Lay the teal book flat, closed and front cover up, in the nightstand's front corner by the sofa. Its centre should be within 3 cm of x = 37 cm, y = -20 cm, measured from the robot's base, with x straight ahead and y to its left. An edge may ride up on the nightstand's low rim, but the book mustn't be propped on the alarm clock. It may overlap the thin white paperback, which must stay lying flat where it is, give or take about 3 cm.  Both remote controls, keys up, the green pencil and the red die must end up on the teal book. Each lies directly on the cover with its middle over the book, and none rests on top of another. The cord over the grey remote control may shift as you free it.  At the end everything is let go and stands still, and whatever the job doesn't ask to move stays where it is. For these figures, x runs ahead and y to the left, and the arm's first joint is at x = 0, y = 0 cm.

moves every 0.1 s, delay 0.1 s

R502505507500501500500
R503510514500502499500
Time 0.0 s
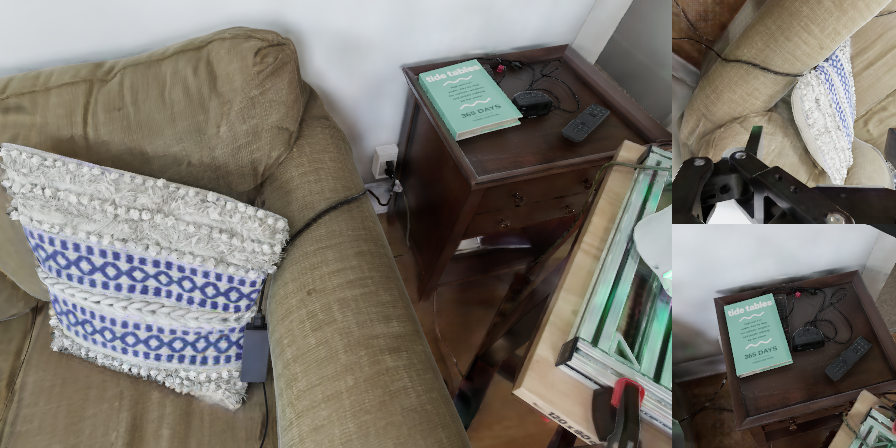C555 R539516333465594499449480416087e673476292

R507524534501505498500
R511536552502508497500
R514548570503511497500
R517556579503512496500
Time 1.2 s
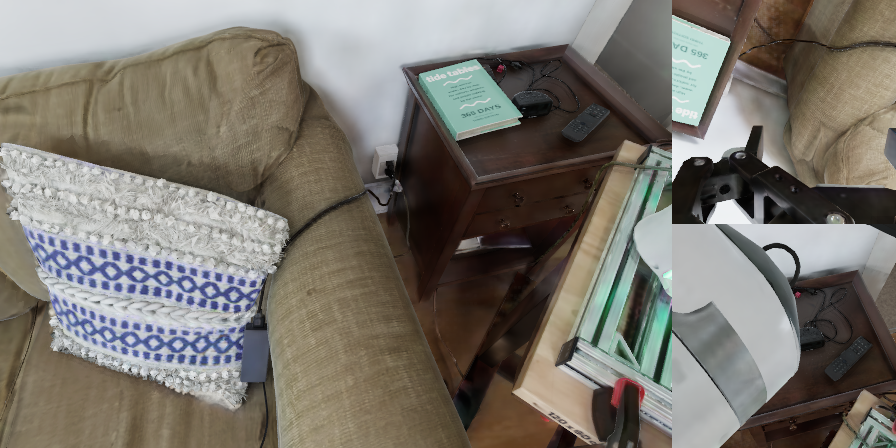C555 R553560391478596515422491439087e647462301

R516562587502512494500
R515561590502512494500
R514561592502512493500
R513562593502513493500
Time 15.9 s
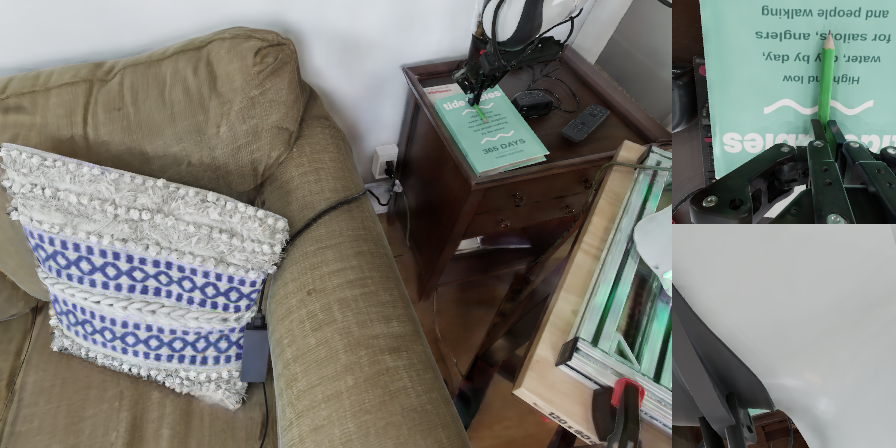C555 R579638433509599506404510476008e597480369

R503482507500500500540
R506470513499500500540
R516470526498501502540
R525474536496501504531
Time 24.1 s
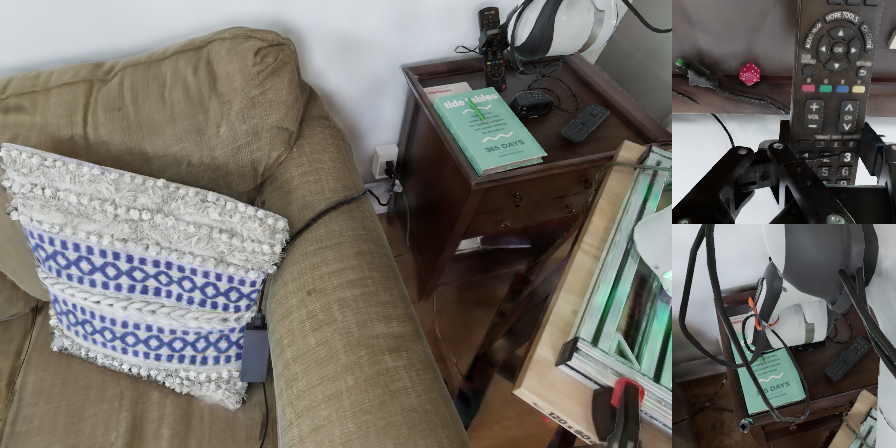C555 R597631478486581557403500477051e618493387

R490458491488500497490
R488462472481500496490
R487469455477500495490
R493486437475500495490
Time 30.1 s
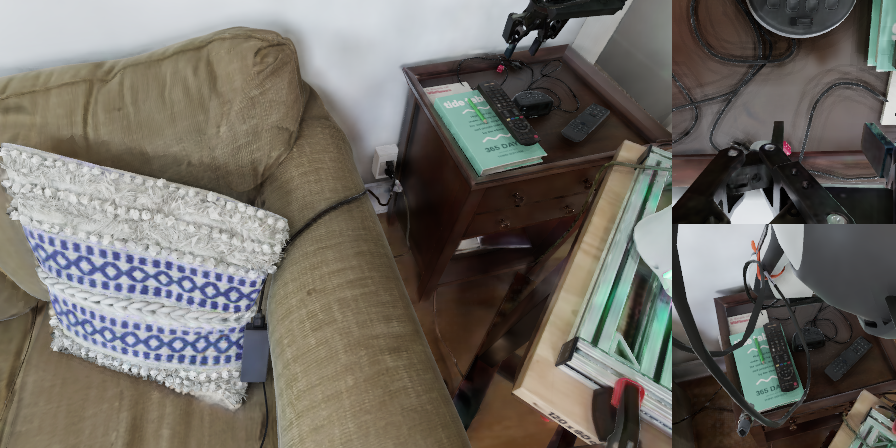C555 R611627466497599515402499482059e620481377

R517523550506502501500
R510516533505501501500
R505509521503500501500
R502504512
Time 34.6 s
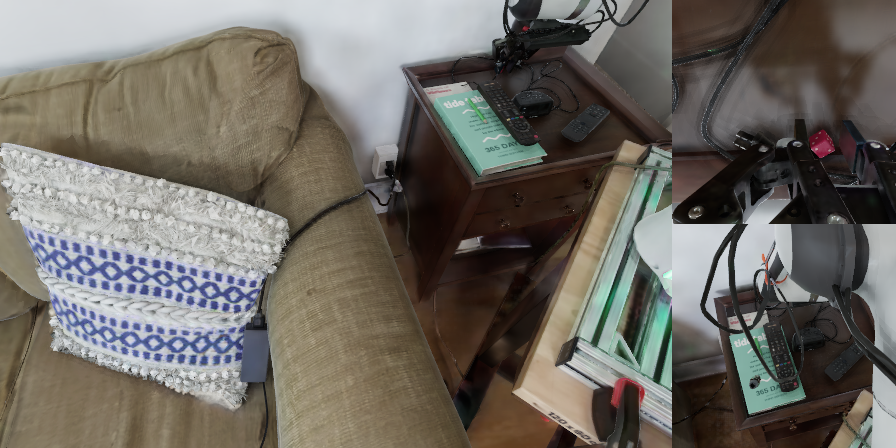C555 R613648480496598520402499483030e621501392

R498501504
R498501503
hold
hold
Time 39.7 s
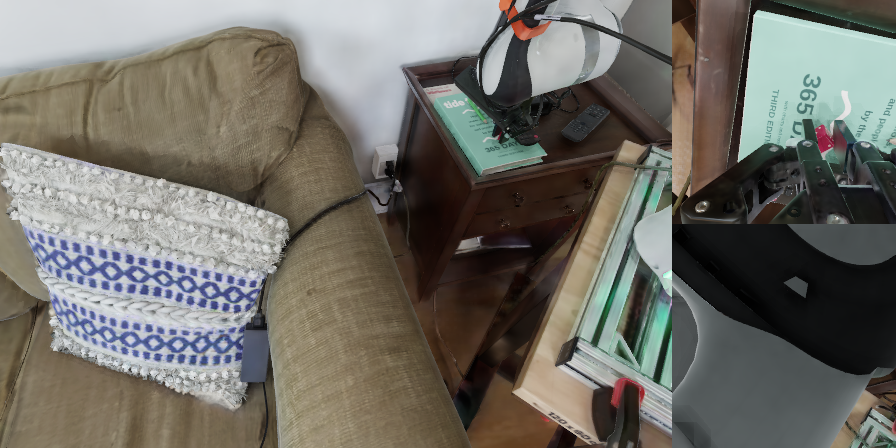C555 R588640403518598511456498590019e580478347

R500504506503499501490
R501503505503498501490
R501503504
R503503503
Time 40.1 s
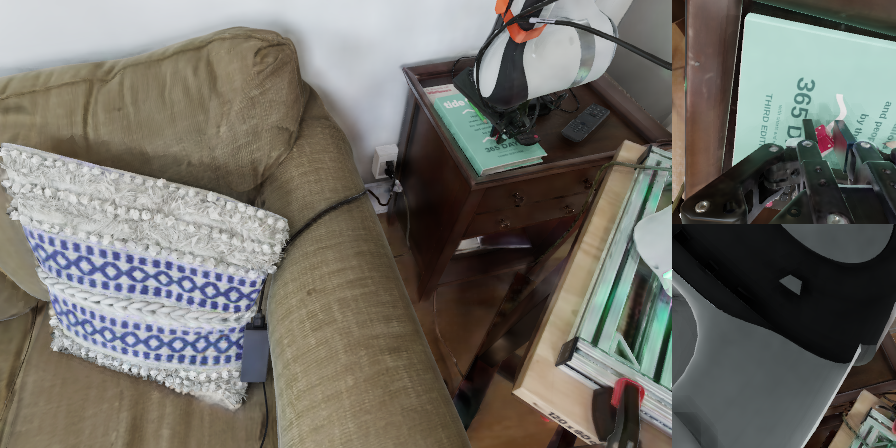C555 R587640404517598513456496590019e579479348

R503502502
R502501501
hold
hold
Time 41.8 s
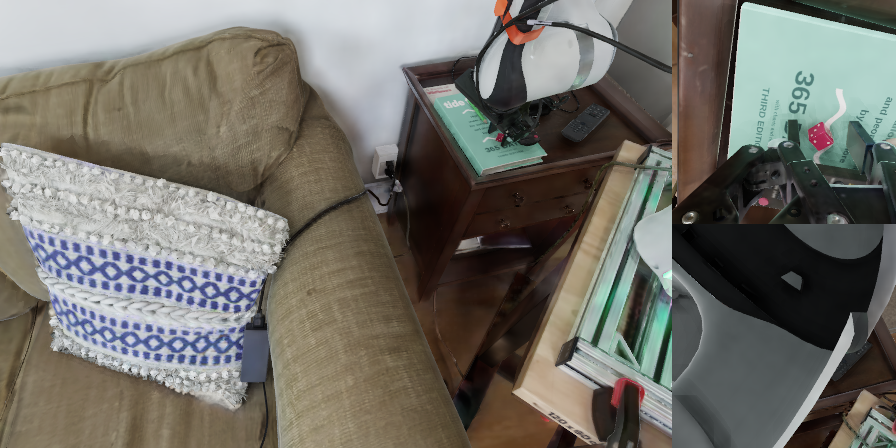C555 R588641405517598513455496589040e579479350

R499499498
hold
R499490499
R499481499
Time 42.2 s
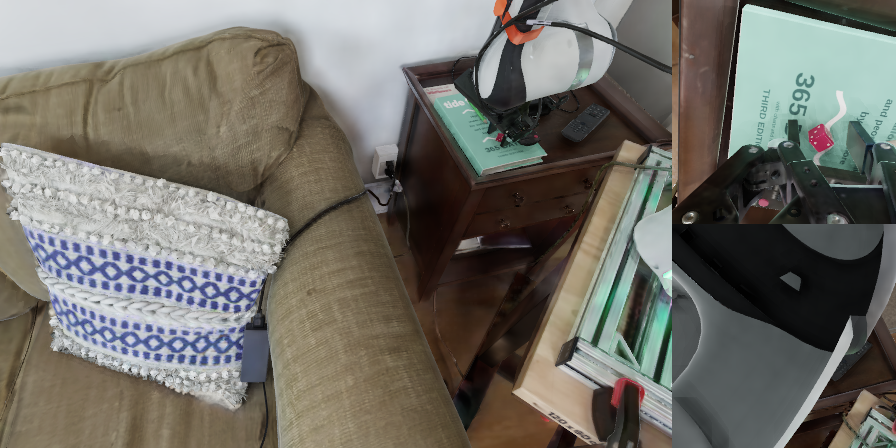C555 R588641405517598513455496589040e579478348

R501467500
R504456498500499501500
R523461500498495502500
R540471501496492504500
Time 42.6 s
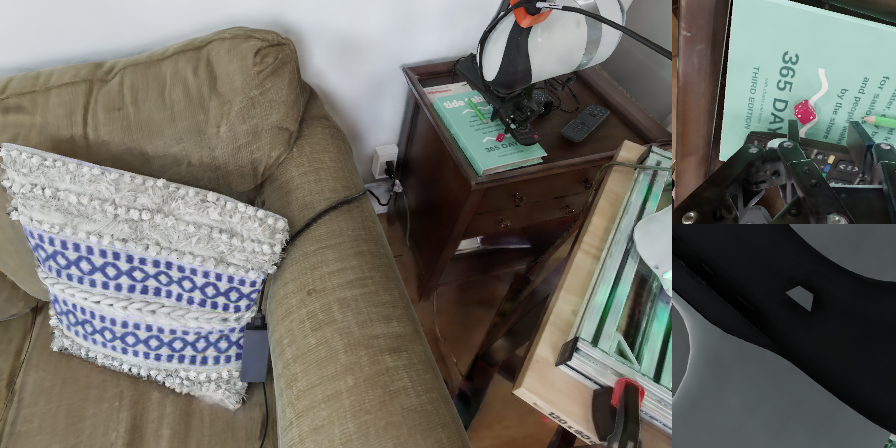C555 R588631408518597514452496588040e583474343

R561483506494487505500
R574489513493484506500
R579491520495484507500
R576492523496484507500
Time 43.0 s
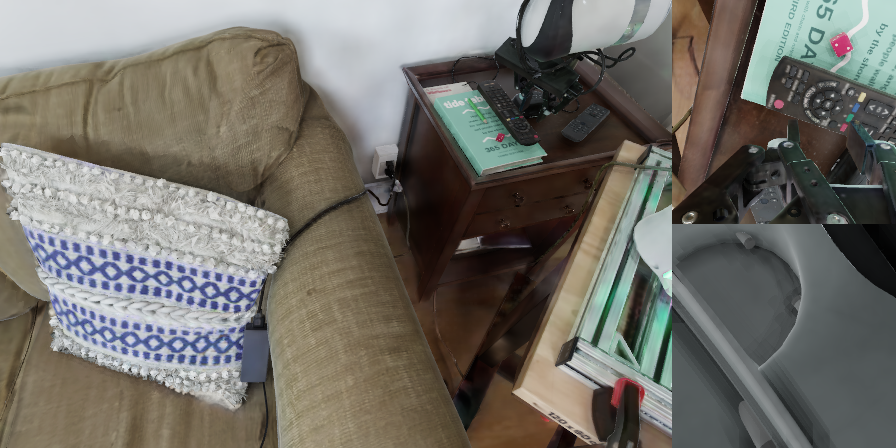C555 R609628411514599507441502581040e596469348

R571496524499487506500
R567501524500489504500
R562508525501493502500
R561514525502496501500
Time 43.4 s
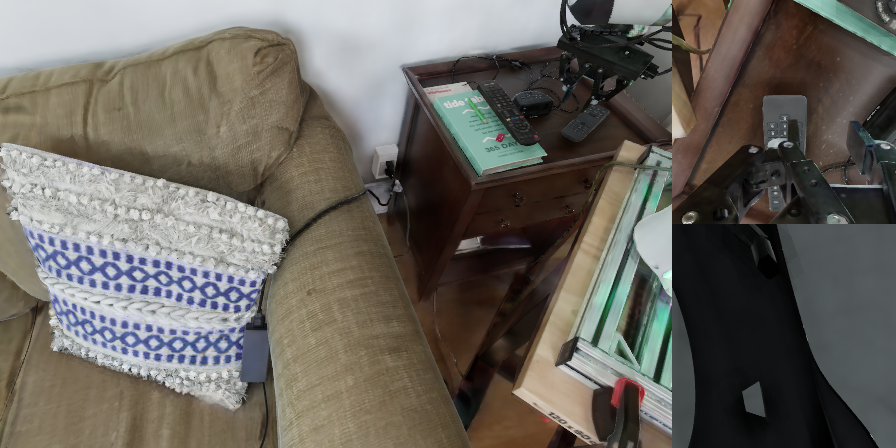C555 R631627416507600506432501574040e612467357

R550516522
R541518519
R525516514
R512513510
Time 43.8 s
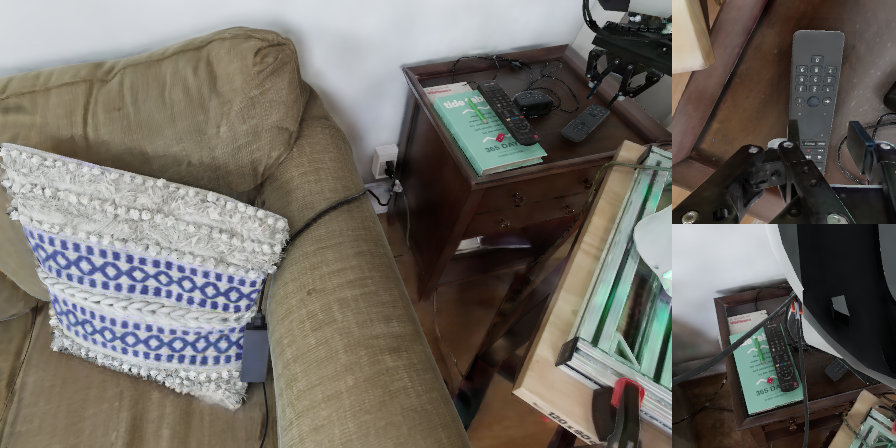C555 R645629420505600506431499573040e620469363

R504510507
R501508506
R502507505502501498500
R503506504
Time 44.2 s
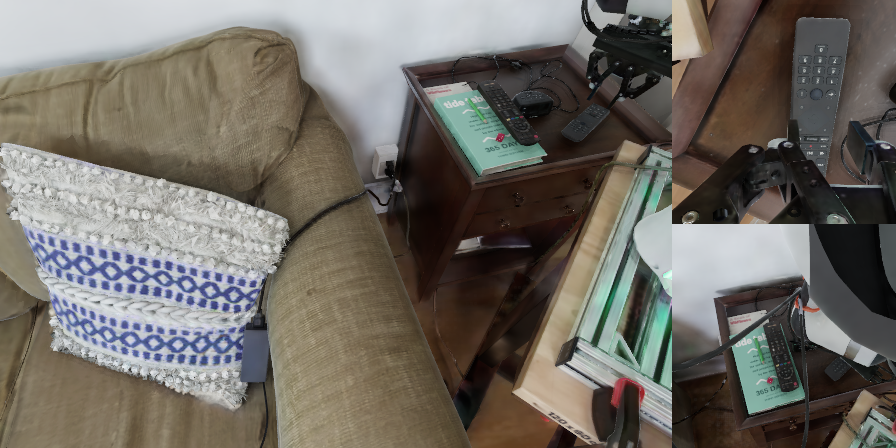C555 R644631422506600507431499572040e621470365

R504504502
R503502502
hold
hold
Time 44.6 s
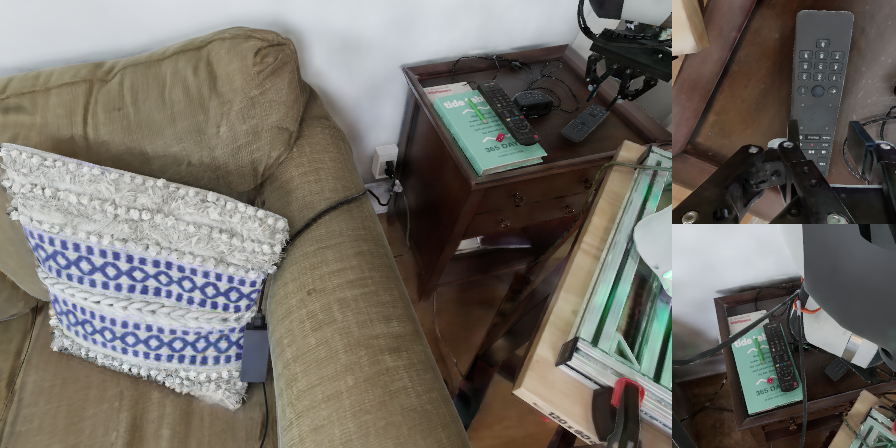C555 R646632422507599507431500573040e620472367

hold
R499499499
R499499499
R499499499
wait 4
R500506500500500500524
R500514501500500500524
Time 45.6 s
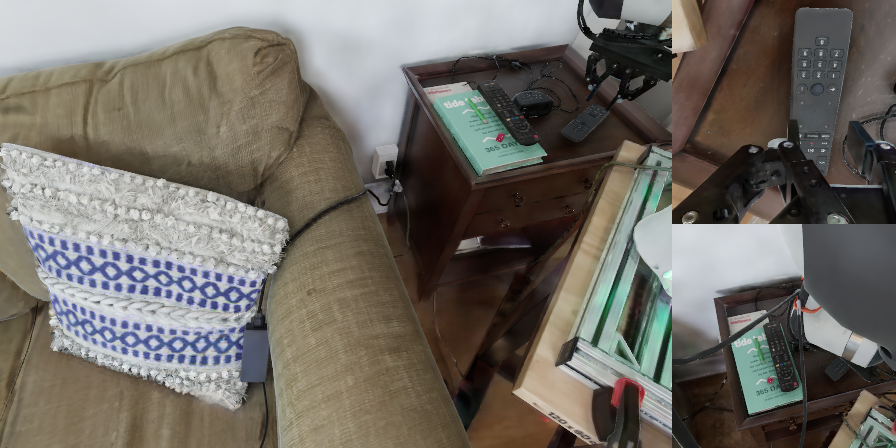C555 R645632422507599507432500573042e621472368

R502525503500500500522
R505535504500499499512
R507538505
R507537504
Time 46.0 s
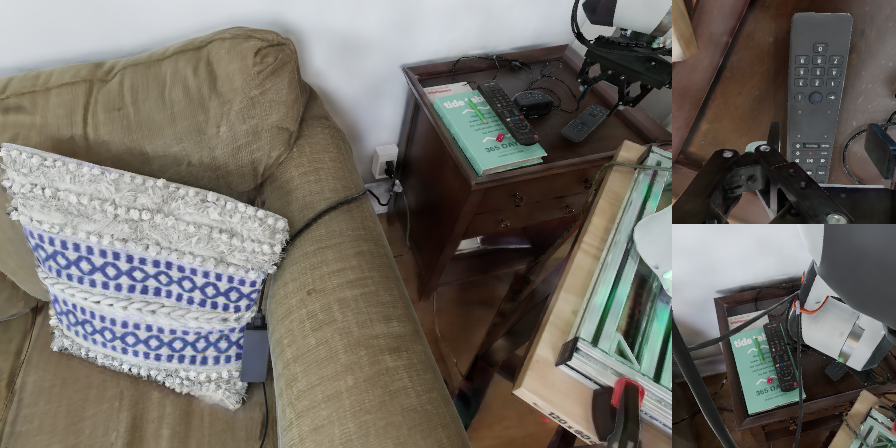C555 R645638422507599508432499573064e623475372

R505532504
R504528504
R503519504
R502513504
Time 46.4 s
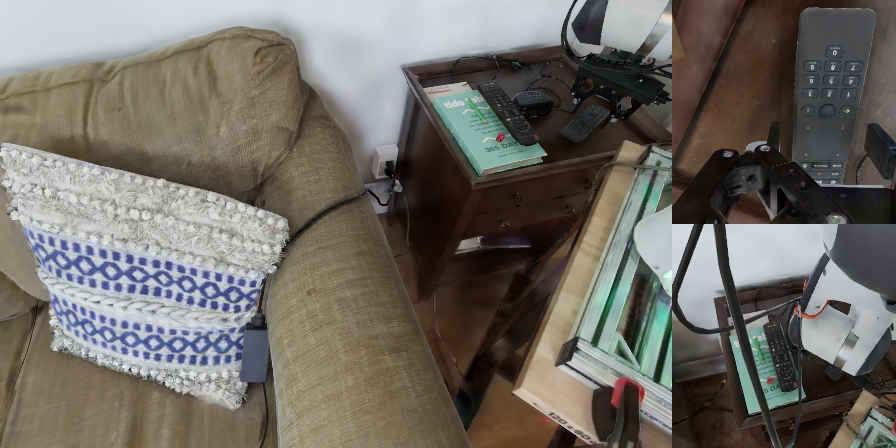C555 R646645423507599507432499573064e626481378

R502508503
R501505503
R501504502
R502504502
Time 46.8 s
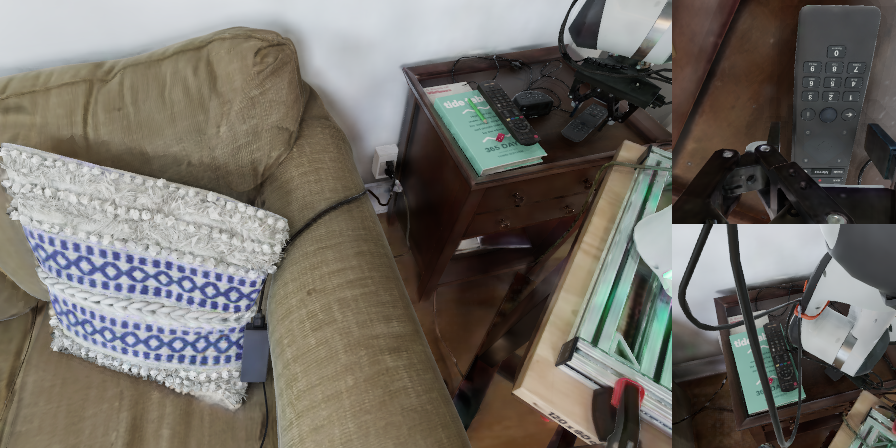C555 R646646423507599508432499573064e627482380

R502504501
R502503501
R501502500
hold
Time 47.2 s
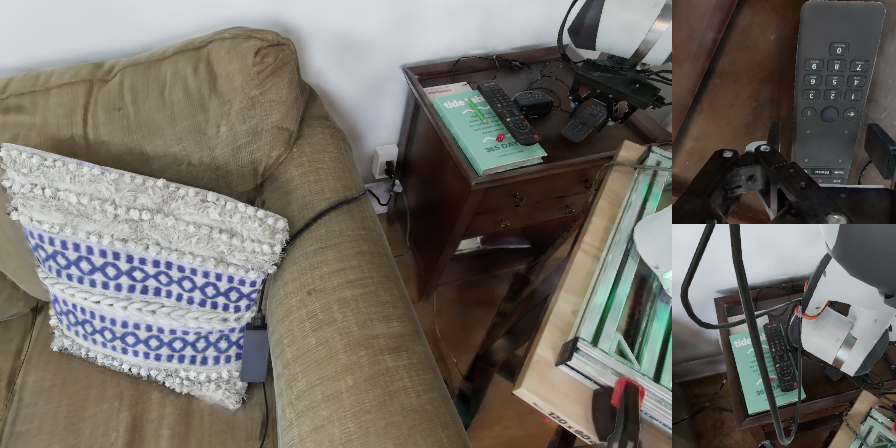C555 R647647423507599507431500573064e627483380

hold
hold
hold
R500499500500501500460
R500499500500501500460
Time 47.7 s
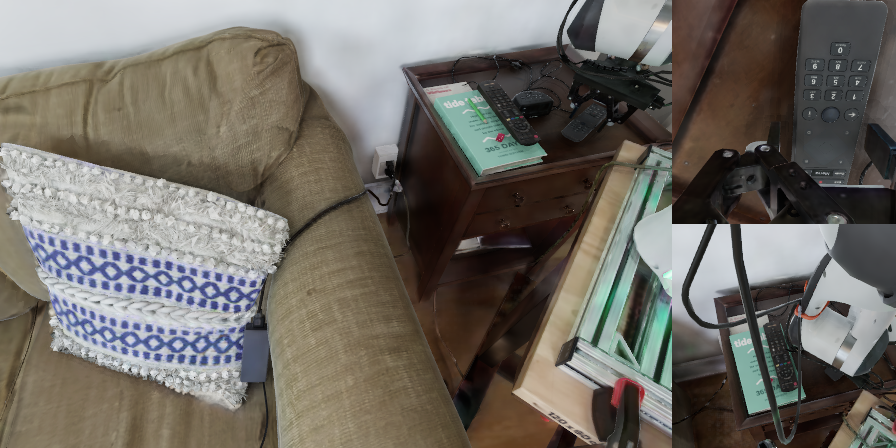C555 R647647423508599507431500573061e627483381

R500499500500500500460
R499499500500500500460
R499499500500500500460
R499499500500500500460
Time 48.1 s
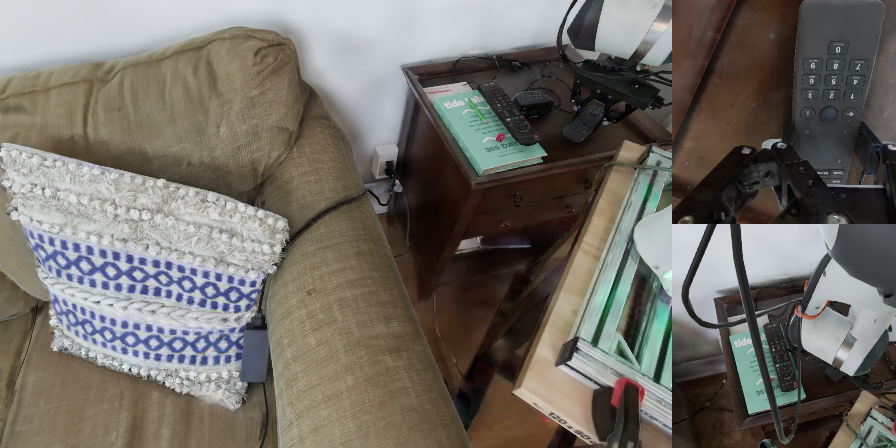C555 R647647423508599508431500573047e627483381

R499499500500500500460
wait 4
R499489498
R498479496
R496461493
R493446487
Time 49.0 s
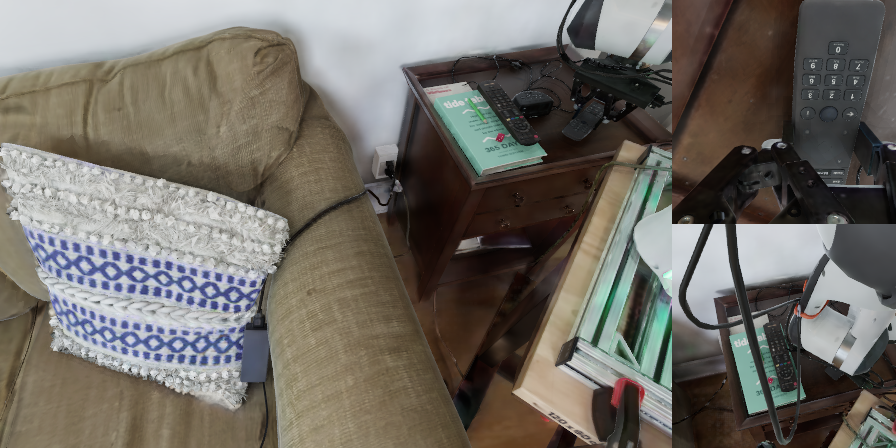C555 R647645424509599508431500572047e624481378

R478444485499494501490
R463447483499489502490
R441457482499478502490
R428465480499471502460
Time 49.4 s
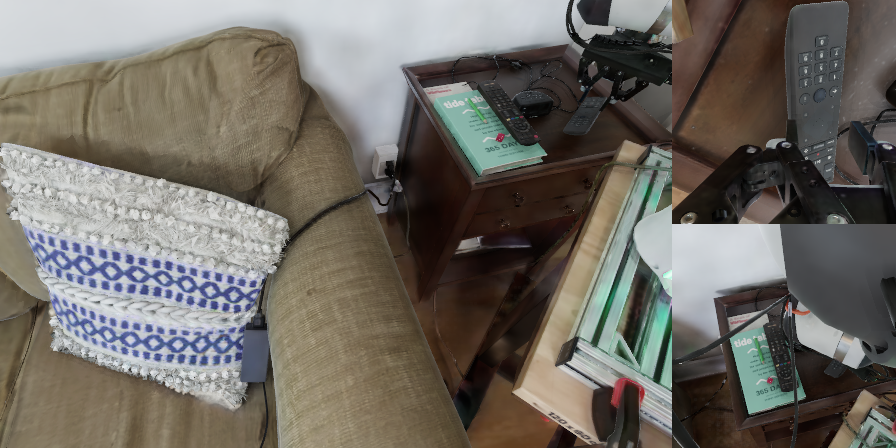C555 R639631424508599510423500564033e617472366

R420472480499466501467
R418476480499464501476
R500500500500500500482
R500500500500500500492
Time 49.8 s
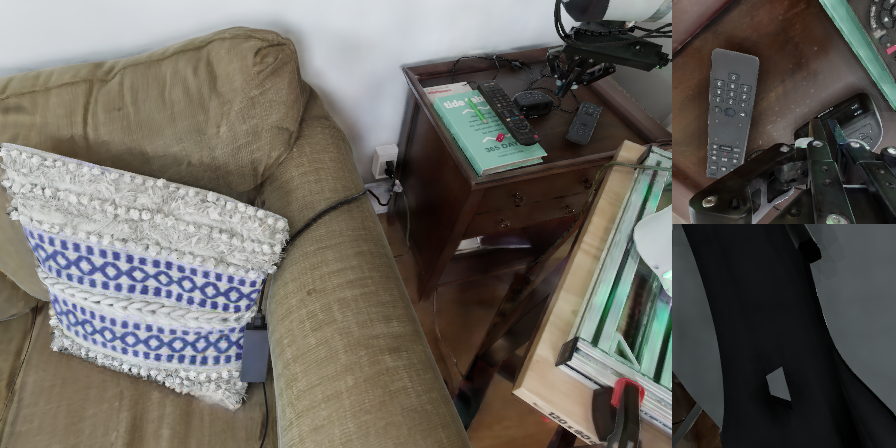C555 R616624422504599514407498538000e612467357

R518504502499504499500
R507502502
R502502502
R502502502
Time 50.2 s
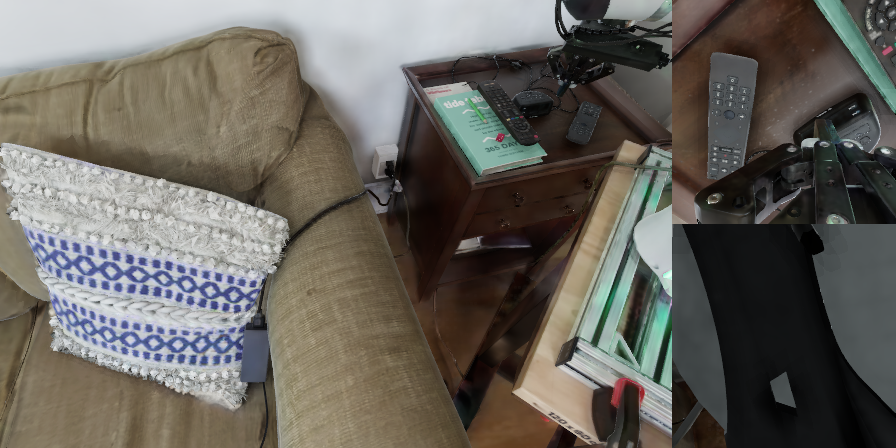C555 R620625422504599513409498542000e613466356

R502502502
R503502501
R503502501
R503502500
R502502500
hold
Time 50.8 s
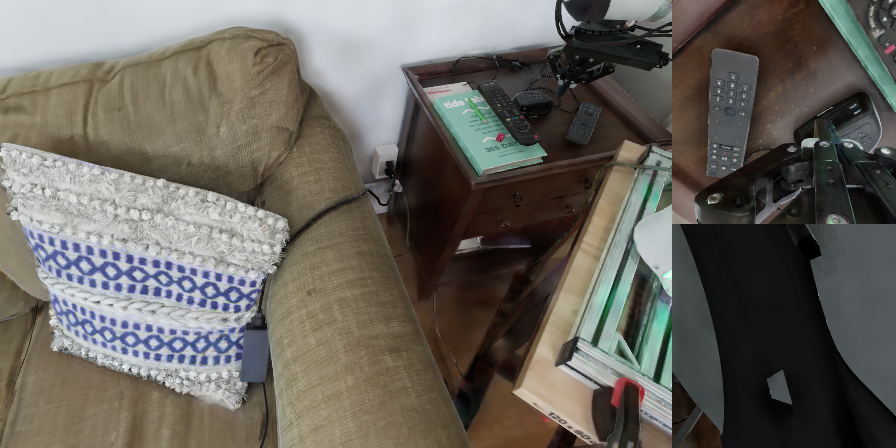C555 R620625423505599513409499541000e612467357

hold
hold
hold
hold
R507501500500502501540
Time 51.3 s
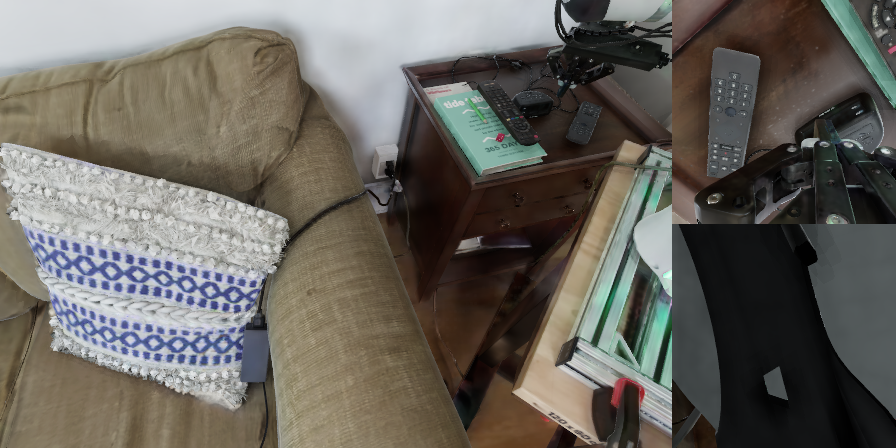C555 R620625423505599513409500541000e612467357

R515502500500504501540
R534506501499508501540
R549509501498510501540
R559513502498512501540
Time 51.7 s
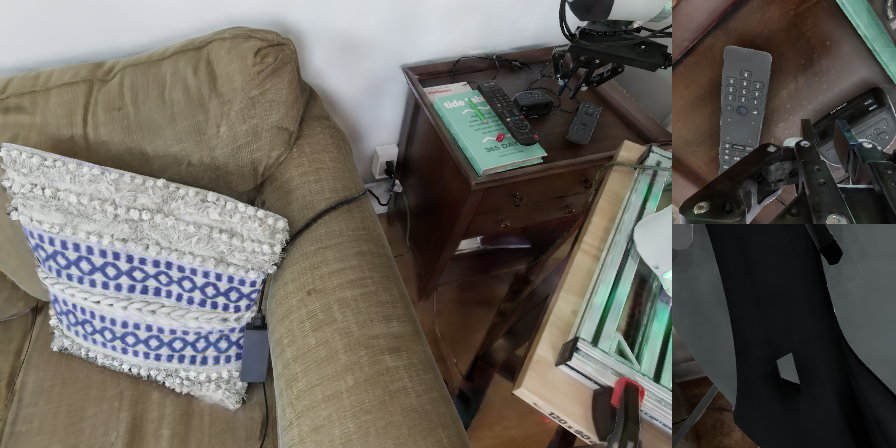C555 R628626422506599511411500546030e615468359

R563516503498512501535
R548526505498510501526
R533535506499507501517
R516542507499503501507
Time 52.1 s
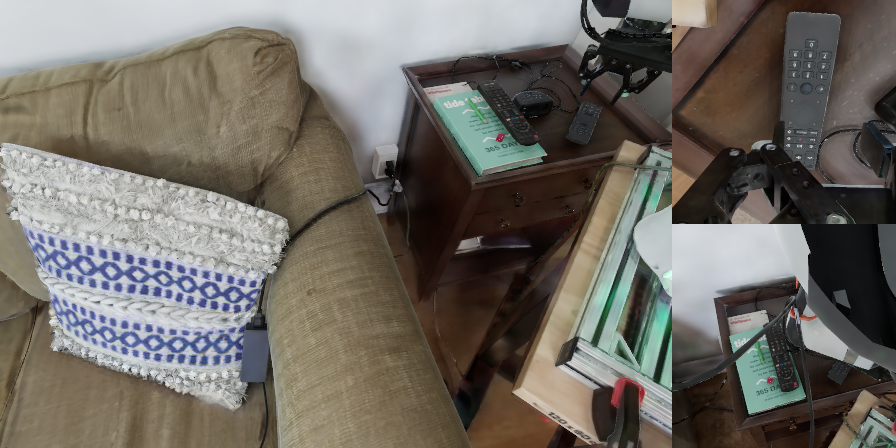C555 R645631423507599508417501556066e621471366

R507545508
R503541507
R502536506
R502530505
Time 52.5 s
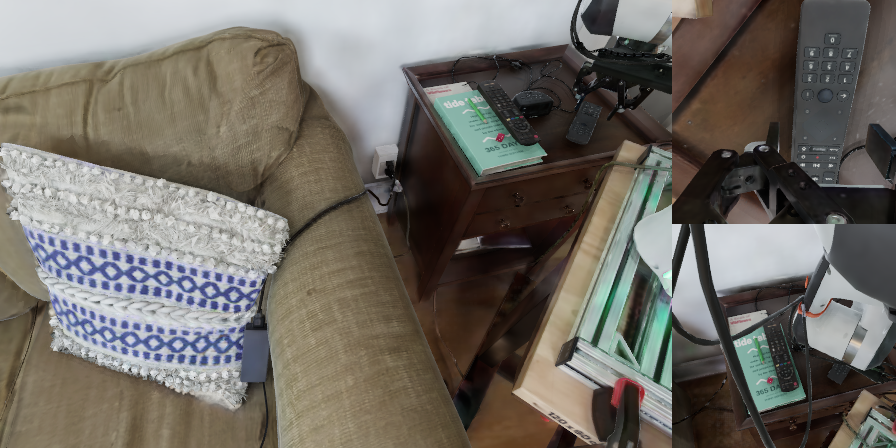C555 R646642423506600506418502557065e625479376

R502524505
R502516505
R502509505
R501503504
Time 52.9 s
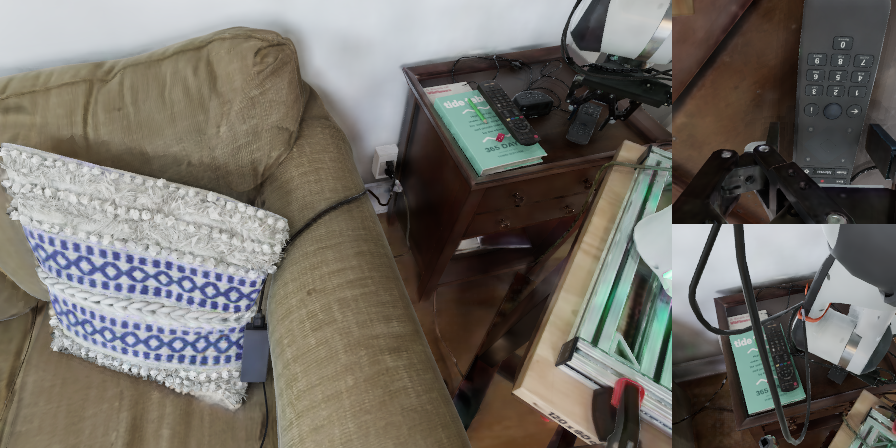C555 R647649424506600506418502557065e627484381

R501500504503500500500
R500499503
hold
hold
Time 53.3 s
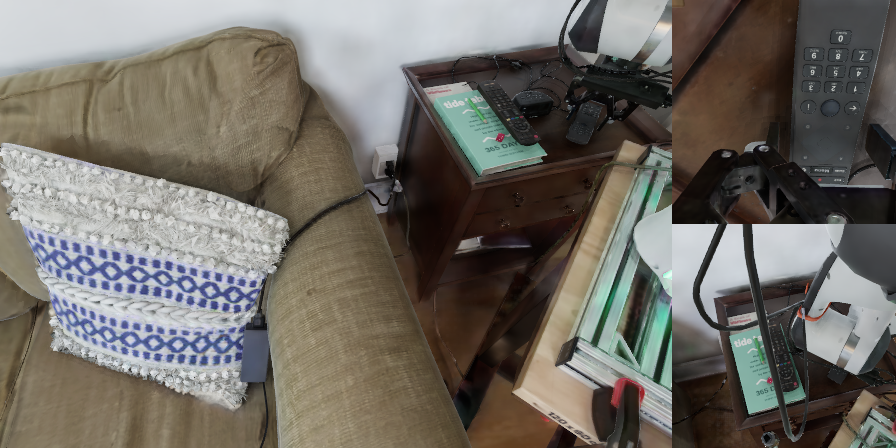C555 R647649425506599508418501557065e628484382

hold
hold
hold
hold
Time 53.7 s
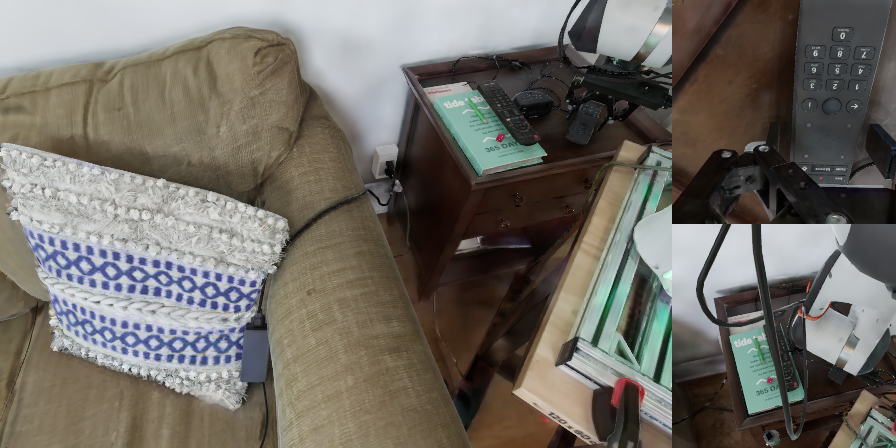C555 R647649425506599508418500557065e629485382

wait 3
R500499498500500500460
R500499498500500500460
R500499498500500500460
R500499499500500500460
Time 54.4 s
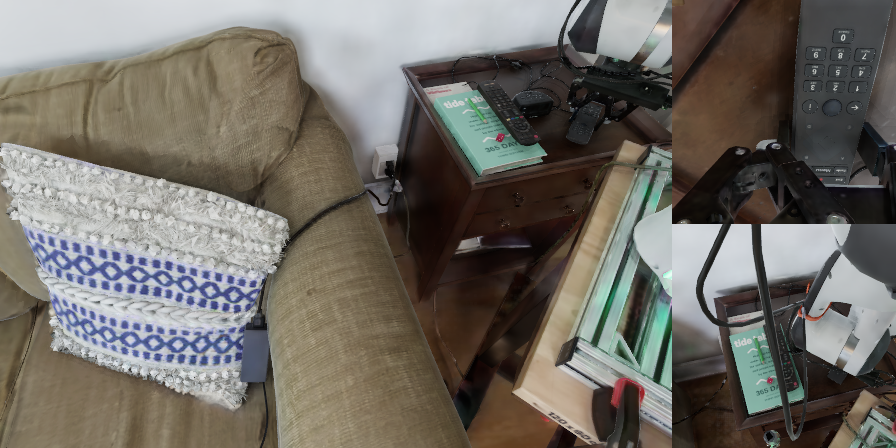C555 R647649425506599508418500557047e629485382

R500499500500500500460
R500499500500500500460
R500499500500500500460
hold
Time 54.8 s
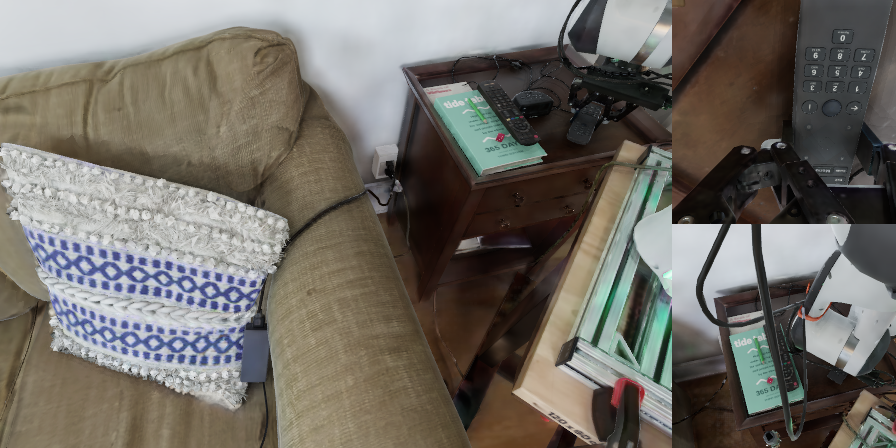C555 R647649425506599508418500557047e629484381

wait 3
R499489498
R498479496
R496462493
R494447491
R478444490500495501490
R461446490500490502490
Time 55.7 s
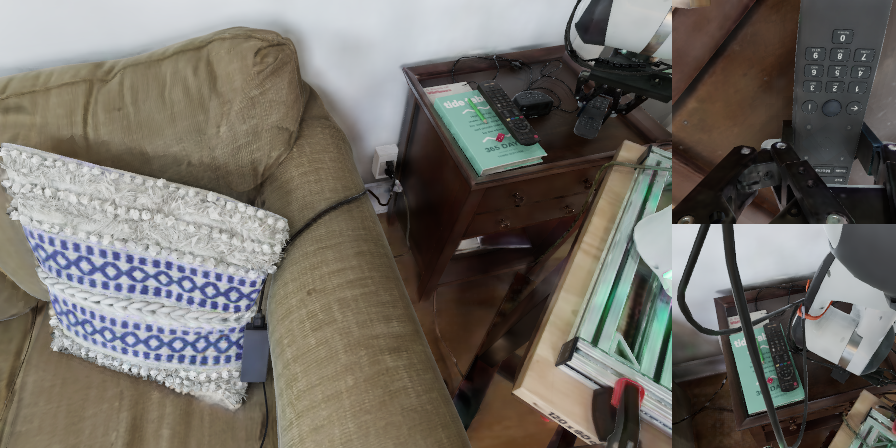C555 R647639424508599509417502555047e625478374

R438454490500482502490
R425461489500476502490
R417468489500472501490
R415472489500471501490
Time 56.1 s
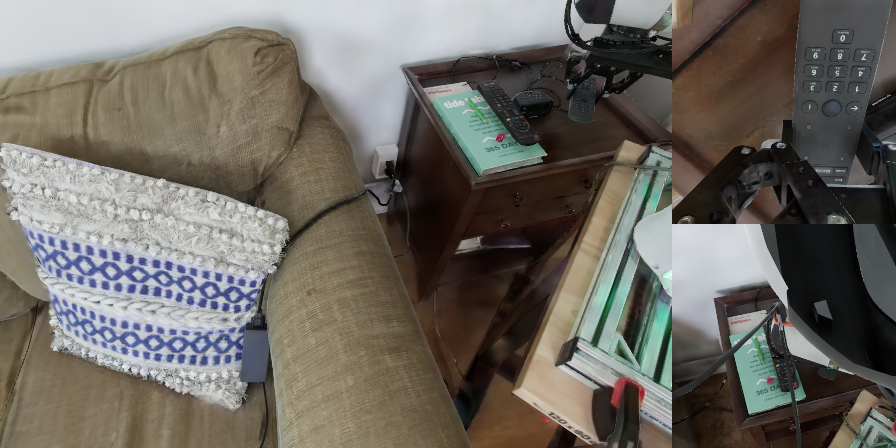C555 R628628423505599512406500535047e616469362

R417481490500471501490
R419487491499471501490
R421494492499472500490
R422499493500472500490
